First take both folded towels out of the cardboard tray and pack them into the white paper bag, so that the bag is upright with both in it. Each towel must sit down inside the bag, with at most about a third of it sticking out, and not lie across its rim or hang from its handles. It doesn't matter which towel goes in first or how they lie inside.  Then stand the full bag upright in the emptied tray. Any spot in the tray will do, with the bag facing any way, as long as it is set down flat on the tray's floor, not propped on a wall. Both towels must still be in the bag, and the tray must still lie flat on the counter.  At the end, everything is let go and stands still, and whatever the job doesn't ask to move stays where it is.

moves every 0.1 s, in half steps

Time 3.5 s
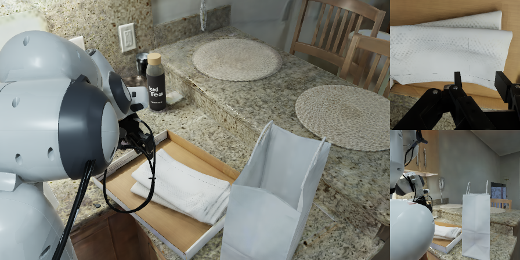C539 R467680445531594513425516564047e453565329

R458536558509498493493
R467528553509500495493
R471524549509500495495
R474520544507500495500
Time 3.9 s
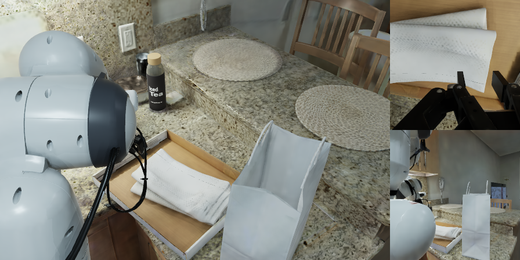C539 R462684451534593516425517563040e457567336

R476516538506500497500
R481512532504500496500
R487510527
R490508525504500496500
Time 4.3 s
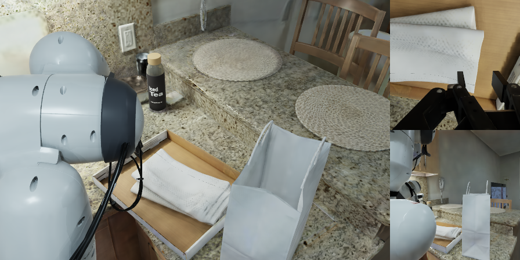C539 R459687454535592518424516563040e458569340

R492508521503502494500
R492506521503502494500
R494504518
R499502514
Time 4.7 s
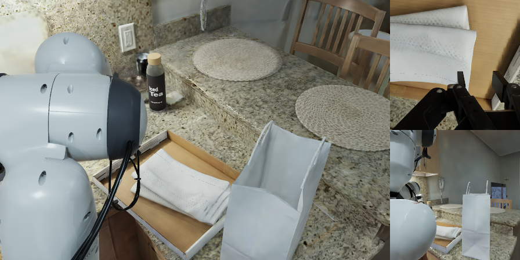C539 R457688456535592519424516563040e459570343

R503498510
R507496507
R507496507
R508496505
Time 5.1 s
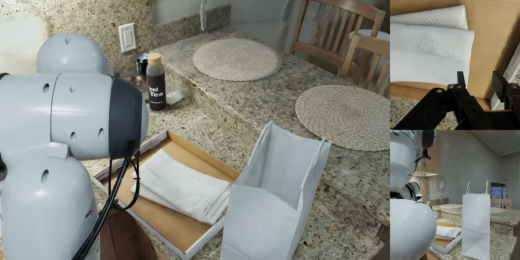C539 R457688457535592519424516563040e459570343

R508496505
R506496505
R504498504
hold
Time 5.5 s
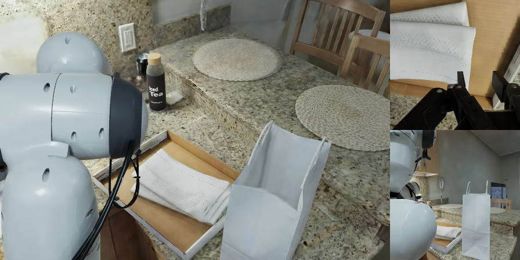C539 R457688457537591519425517564040e459570344

hold
hold
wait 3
R508528501
R518556502
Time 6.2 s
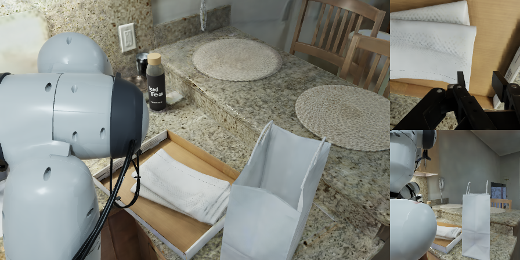C539 R458688457538591519425518564040e459571344

R520572502
R518578506
R509570509
R505556511504498504500
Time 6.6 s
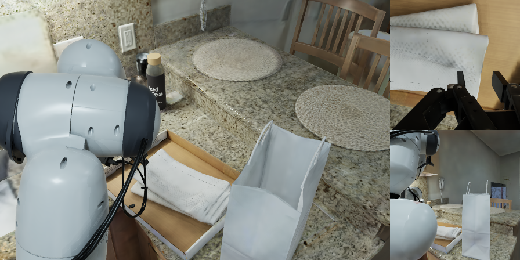C539 R462699457540590517426520564040e463574350

R501544512506498505500
R497526512506498505500
R495520512504498504500
R495516510504498504500
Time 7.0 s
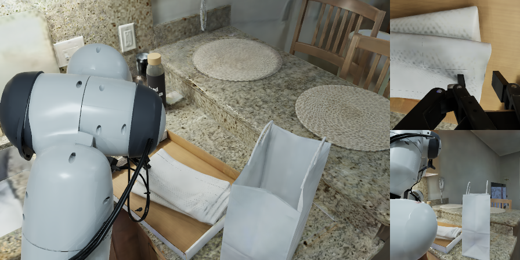C539 R463704457540590518426520564040e464577353

R495518510504498504500
R497520510504498504500
R497522510504498504500
R497522510503498506500
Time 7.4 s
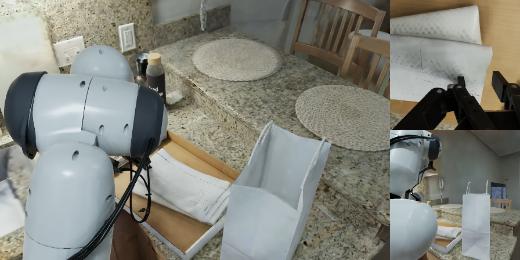C539 R464706458540590518426520564040e465578354

R495520508503500506500
R493518505503500506460
R492518503503498506460
R492518503501498506464
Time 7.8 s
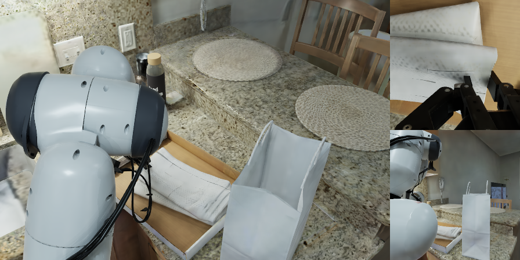C539 R465706459541589519426520564022e465578355

R488518501501498508474
R490518499501498506483
R492518497499500506485
R492516497499500506485
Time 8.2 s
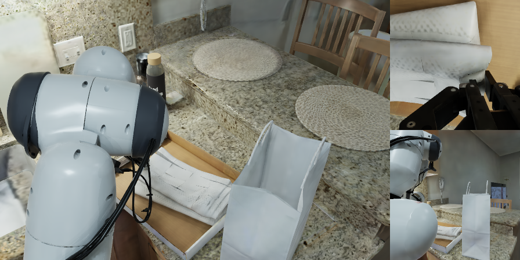C539 R464707459540590520426519564015e465578355

R492514495500500504485
R492512495
R492512497
R492512497
R492510497
R492510497
R492510497
R492510497
R492510495
R492510495
R492510495
R492510495
R492510495
R497494494
R499478490499500506490
R516444475499500506490
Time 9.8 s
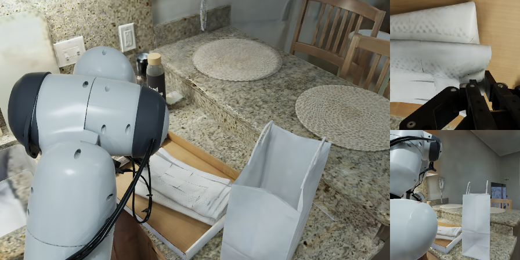C539 R464707460539590520426518565015e465578354

R534410461499500508490
R560384435501498508490
R578368415501496506488
R564396420502496502488
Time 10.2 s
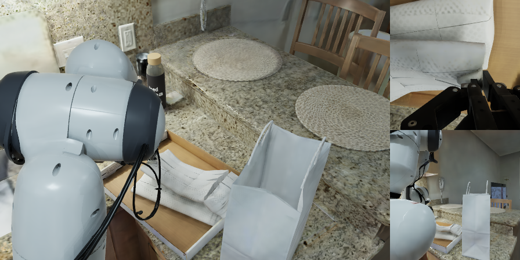C539 R472695456533592520426513566012e464572345

R565400410502496500488
R566402402502496502490
R576394395504496504490
R589382390506496505490
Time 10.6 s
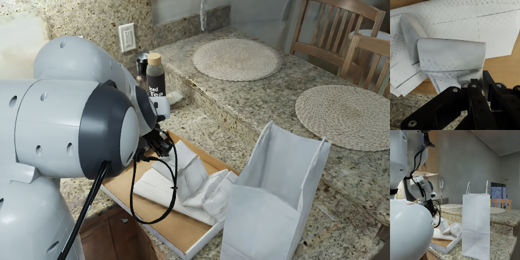C539 R483683446529593521425509566012e457565330

R567408410506496501490
R565408410506496501490
R565410408506496503490
R576400403508494505490
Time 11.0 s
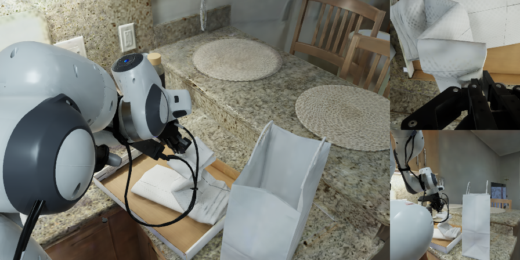C539 R493672437528593523426505567011e450562318

R580390399508494505490
R563384408506496505490
R540382419503496506490
R511378443501494506490
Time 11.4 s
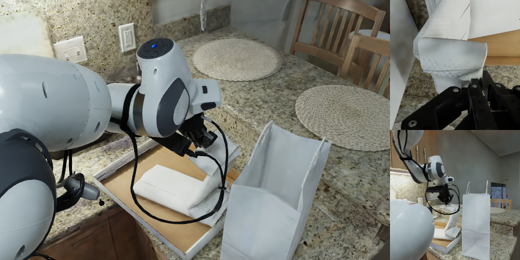C539 R508655425526593527426501567011e444562304

R492374461502492504490
R483366472500492504490
R478364474500490504490
R479360468498490504490
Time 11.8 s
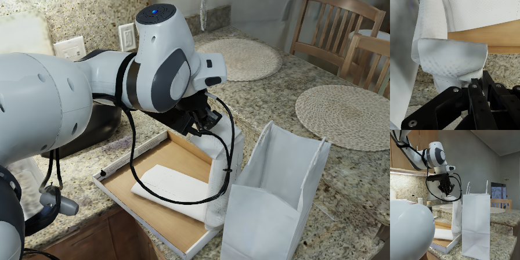C539 R509639422525593528426500567011e440563297

R478358462498488504490
R477356452498486504490
R473356445500484504490
R470356435500484504490
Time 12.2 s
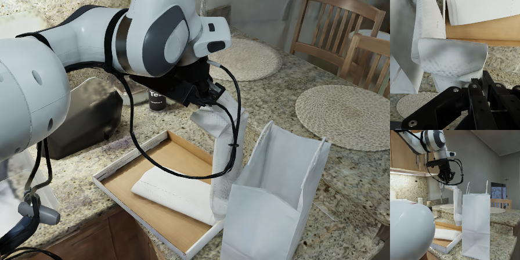C539 R509616416525593528424500565011e437565291

R467356429500484502490
R463356420498482502490
R462358416498482502490
R462358414498482504490
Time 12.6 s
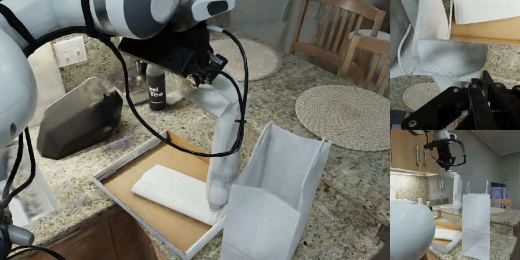C539 R508596405524593529421501562011e435567285

R462360414500482504490
R462360414500482504490
R460360416500482504490
R460360416498480502490
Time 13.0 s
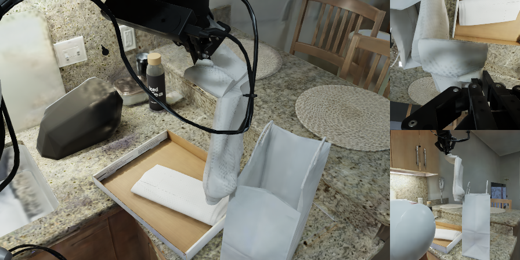C539 R506576391523593530419501559011e434568281

R460360418498480502490
R465378420498480502490
R473394423498482500490
R489428425496484498490
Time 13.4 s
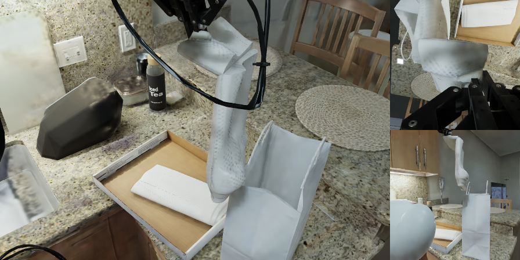C539 R504560380522592531417501556011e435568281

R499454426494484497490
R515474425491486493490
R528484422489488491490
R538488421489490489490
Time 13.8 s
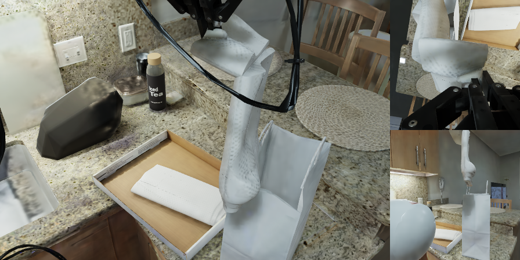C539 R509555370523593530416503554010e436568280

R542490420491490489490
R526490440493490491490
R527492444493490491490
R529492451493492491490
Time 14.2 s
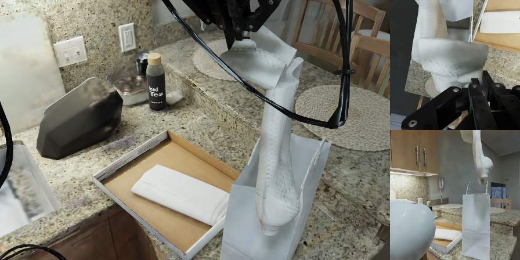C539 R517555361526593528416507553010e437568278

R522490458493492491490
R524490462495492493490
R521488468497492494490
R521488472497492494490
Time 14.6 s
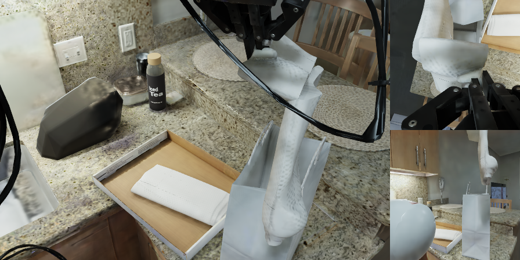C539 R523555355527593526416510553010e438569278

R514488477497492494490
R512486483497492494490
R509486485499492494490
R509484487499492494490
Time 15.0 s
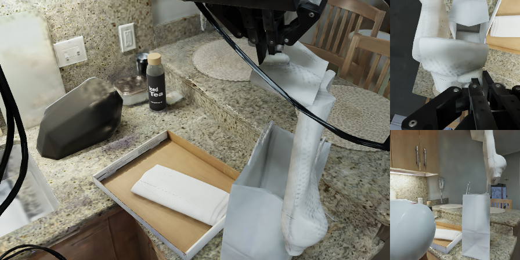C539 R526556352527593526416510553010e438568278

R509484485499492494490
R507484489499492494490
R505484488499492494490
R507484489499492494490
